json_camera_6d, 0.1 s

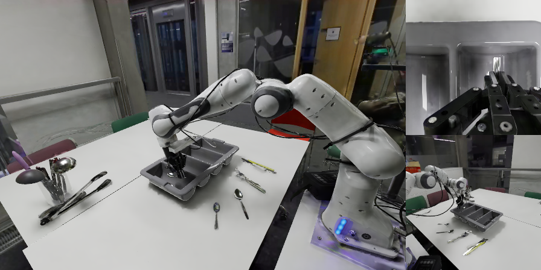R -104 196 948, 31 93 21, -61 37 -70, 8. Camera 689, -6 -91 -42
{"arm": {"position": [-0.104, 0.196, 0.948], "rotation": [0.727, -0.087, -0.681, -0.612, 0.368, -0.700], "gripper": 0.008}}

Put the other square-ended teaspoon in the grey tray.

{"arm": {"position": [-0.107, 0.223, 0.963], "rotation": [0.735, -0.078, -0.674, -0.608, 0.366, -0.705], "gripper": 0.000}}
